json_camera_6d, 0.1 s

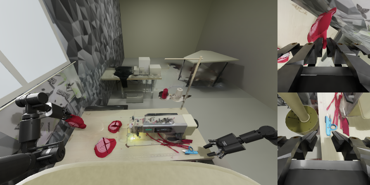R 501 424 677, -57 64 52, 5 -60 80, 39. L -572 192 770, 0 43 90, -48 -79 38, 9. Base. Camera 844, 0 -80 -61
{"right": {"position": [0.501, 0.424, 0.677], "rotation": [-0.821, -0.480, -0.309, 0.052, -0.602, 0.797], "gripper": 0.039}, "left": {"position": [-0.572, 0.192, 0.770], "rotation": [-0.880, 0.428, -0.207, -0.476, -0.792, 0.382], "gripper": 0.009}, "base": [0.000, 0.000, 0.000]}

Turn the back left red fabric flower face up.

{"right": {"position": [0.501, 0.424, 0.677], "rotation": [-0.821, -0.480, -0.311, 0.052, -0.603, 0.796], "gripper": 0.038}, "left": {"position": [-0.601, 0.181, 0.774], "rotation": [-0.759, 0.573, -0.310, -0.650, -0.699, 0.298], "gripper": 0.007}, "base": [0.000, 0.000, 0.000]}
